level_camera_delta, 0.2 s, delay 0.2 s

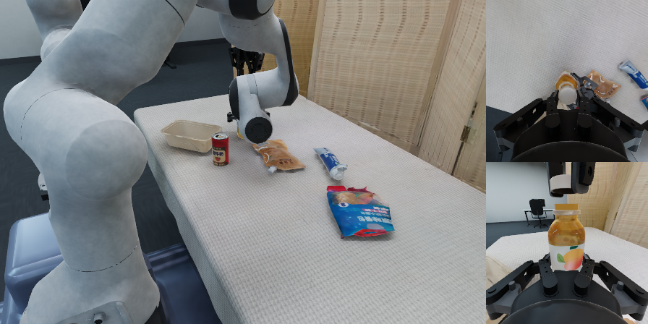R 9 442 1101, -9 25 96, 100 0 9, 59. L 9 315 1103, 1 100 -1, 72 -1 -69, 38. Camera 526, 0 50 87, 100 0 0

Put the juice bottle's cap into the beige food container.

R500500500500500500460 L499503502501501501462
